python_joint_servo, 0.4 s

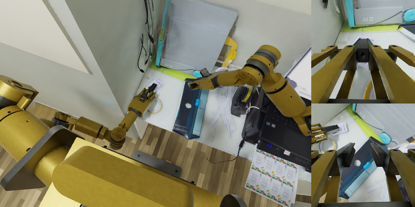R joints -19 74 36 -88 55 94 21, 475 -48 200, 32 35 -88, 77 -64 2, 35. L joints 76 86 -13 -80 53 81 -96, 462 155 32, 91 -8 -40, -9 -100 0, 0. Camera 18 -27 989, 34 13 -93, 36 -93 0
right.servo_j([-0.330, 1.295, 0.626, -1.528, 0.957, 1.639, 0.370])
right.gripper.move(0.035)
left.servo_j([1.331, 1.502, -0.227, -1.404, 0.922, 1.421, -1.671])
left.gripper.move(0.000)

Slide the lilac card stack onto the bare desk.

right.gripper.move(0.036)
left.servo_j([1.282, 1.604, -0.233, -1.273, 0.898, 1.446, -1.695])
